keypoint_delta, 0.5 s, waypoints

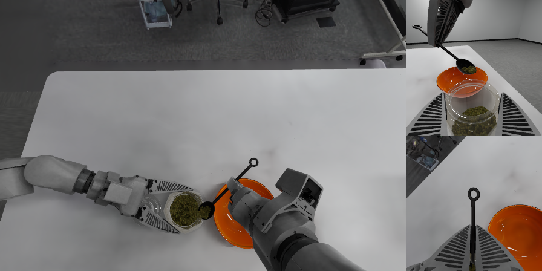R 75 488 52, -18 87 45, 76 41 -50, 7. L -58 573 -10, 89 37 -25, -27 0 -96, 104. Camera 705, 0 94 34, 100 0 0

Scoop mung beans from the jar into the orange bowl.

R522510490512502502503498506 L500500500501500505498500496
